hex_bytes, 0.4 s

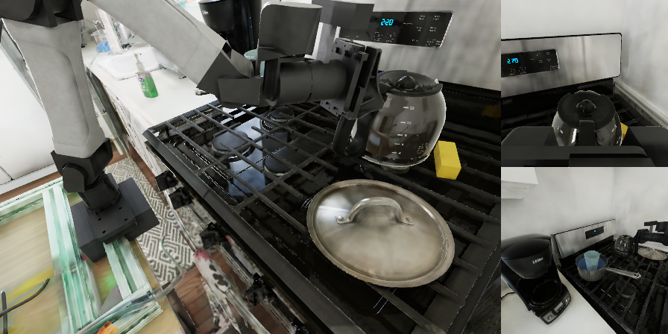R 184 197 397, 92 17 35, 35 3 -94, 27. Camera 352, -8 62 78, 99 12 0

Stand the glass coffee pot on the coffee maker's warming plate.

A2D53450A7EF811803FFF
